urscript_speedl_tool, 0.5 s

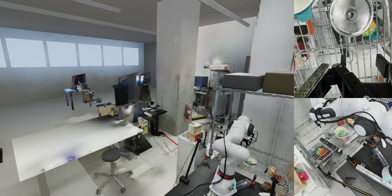R 1187 998 1627, -1 100 3, -57 -3 82, 50. Camera 1085, 0 24 97, 100 0 0

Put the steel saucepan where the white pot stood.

speedl(in_tool([-0.001, -0.001, 0.000, 0.01, 0.00, 0.00]), a=5)
rq_move(104)
